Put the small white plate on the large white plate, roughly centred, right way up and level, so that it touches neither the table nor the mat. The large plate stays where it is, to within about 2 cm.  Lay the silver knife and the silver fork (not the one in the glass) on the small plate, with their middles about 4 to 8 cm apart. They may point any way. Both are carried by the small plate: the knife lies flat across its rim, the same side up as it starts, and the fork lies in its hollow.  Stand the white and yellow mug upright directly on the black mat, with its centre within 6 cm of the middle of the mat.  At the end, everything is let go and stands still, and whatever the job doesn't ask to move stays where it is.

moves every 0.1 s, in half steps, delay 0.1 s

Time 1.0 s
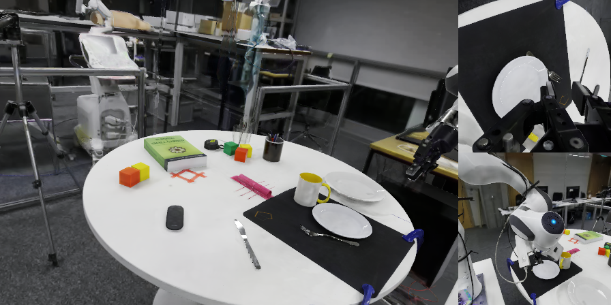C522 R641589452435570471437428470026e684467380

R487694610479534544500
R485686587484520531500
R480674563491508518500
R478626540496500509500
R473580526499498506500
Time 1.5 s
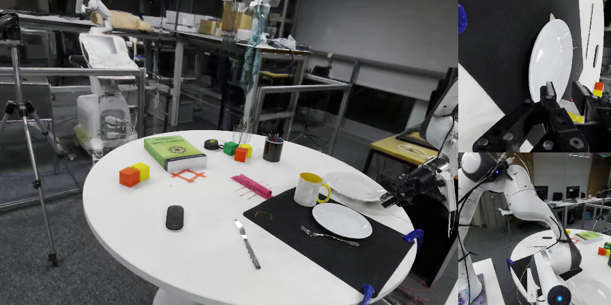C522 R638624464420555476447416487026e661486415

R480532522
R489502520502500507500
R496488516502502507500
R499486512502502507500
R498488508502502507500
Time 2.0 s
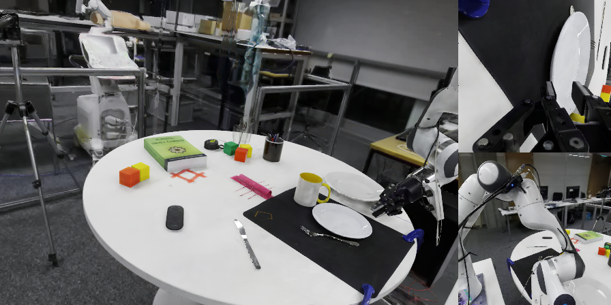C522 R637627466420555475447416486026e658493420

R497490505502502507500
R497492503
R498494501
R498496501
R498496500
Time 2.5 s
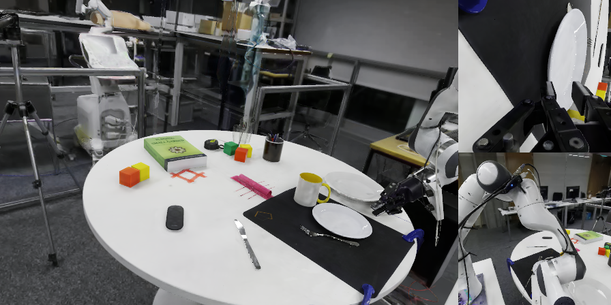C522 R637626467418553476449415486026e659493421

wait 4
R492510498
R487524495
R481538493
R482552491
R492550492
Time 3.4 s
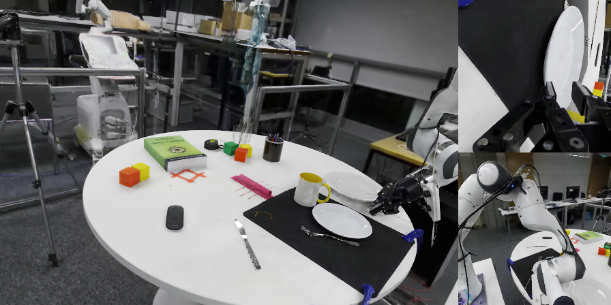C522 R633627466417551477451414486026e659494421

R501544496500500494500
R508534502500500492500
R511526507502500492500
R501524504502500492500
R494524500501500494500
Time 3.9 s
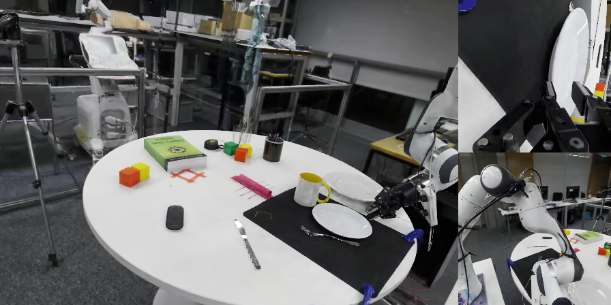C522 R632630466417551477451414486026e658495422

R481522495
R475520492
R474520489500500494500
R476518488500500494500
R484516490500500494500
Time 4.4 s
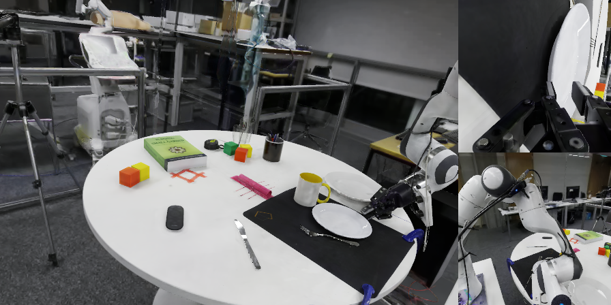C522 R628631465417551477451414485026e657495422

R490514489500500494500
R497514489500500494474
R500512490498500493474
R500512490498500493477
R500512490498500493487
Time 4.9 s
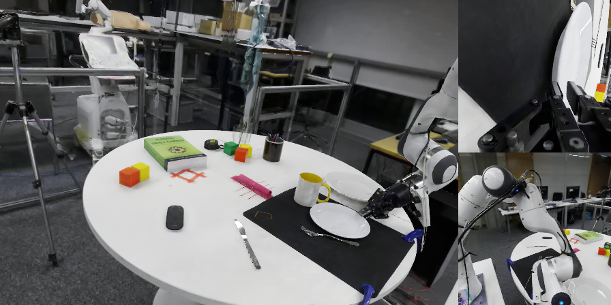C522 R627632465417551477451414485005e656495422

R500510492499500496495
R500506494499500496495
R502504499499500498495
hold
R503500503
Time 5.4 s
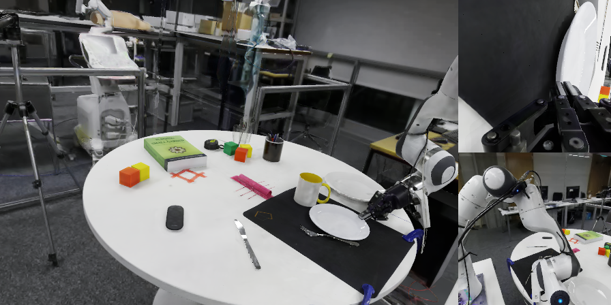C522 R626633464418553476449415485004e655495421

R503500503
hold
hold
hold
hold
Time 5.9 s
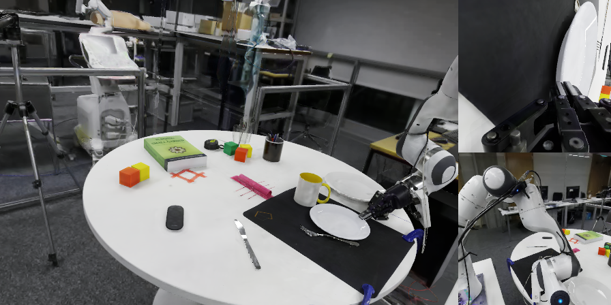C522 R627633464419553477449415485004e655495421

hold
R503488497
R506476493
R517448480
R525422467
R522412460
R515410463
R503428470
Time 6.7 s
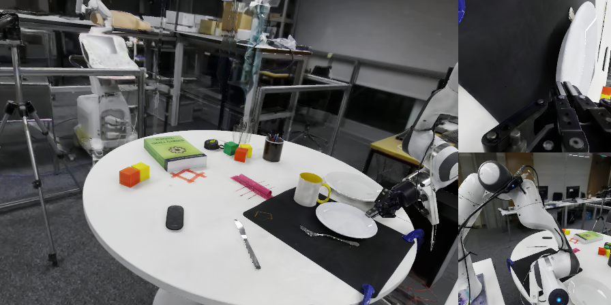C522 R631627462420555477447416486004e656491418

R498448475
R495464480
R494474482
R495476486
R497476489
